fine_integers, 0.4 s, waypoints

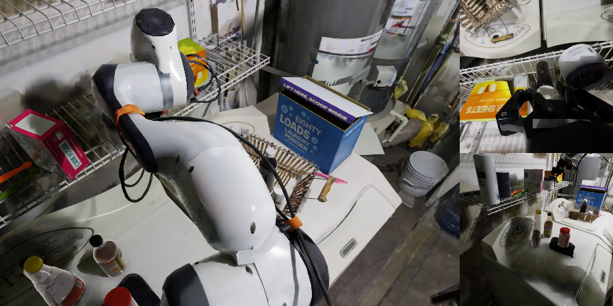R 782 -291 381, 51 -8 -86, 17 98 1, 59. Camera 138 -9 908, 48 -45 -75, -68 -73 0
78206,-29110,38092,2296,25934,-548,5852

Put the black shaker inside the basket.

78782,-29371,38092,2319,25746,-658,1827
